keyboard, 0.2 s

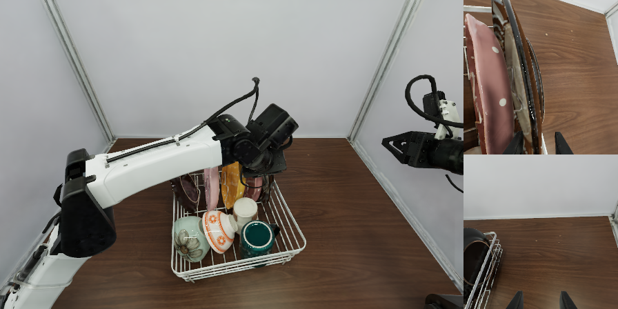R 370 284 388, -26 39 88, 96 21 19, 30. L 102 385 424, 35 72 60, 92 -38 -9, 26. Camera 582, 0 63 77, 100 0 0

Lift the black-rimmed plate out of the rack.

R> x1 L> s1 x1
